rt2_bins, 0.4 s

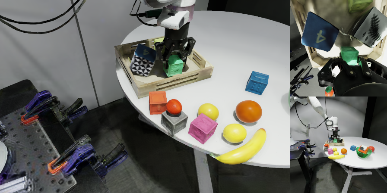R 618 -16 65, -1 -2 -100, 90 -43 0, 51. Camera 155 -388 490, 47 53 -71, 75 -66 0

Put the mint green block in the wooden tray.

0 128 128 119 129 127 128 221
